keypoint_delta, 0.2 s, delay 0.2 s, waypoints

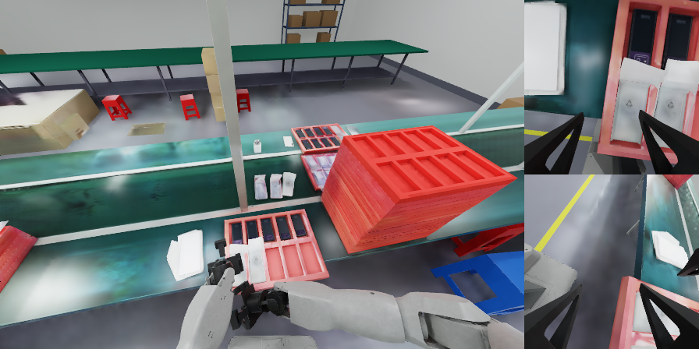R -101 829 101, -75 66 -1, -37 -40 83, 86. L -148 801 236, -12 91 39, 95 0 30, 83. Base. Camera 883, 0 72 69, 100 0 0

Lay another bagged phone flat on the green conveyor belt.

R500500499502502497498498504 L501500501493501497502499499 B501497477
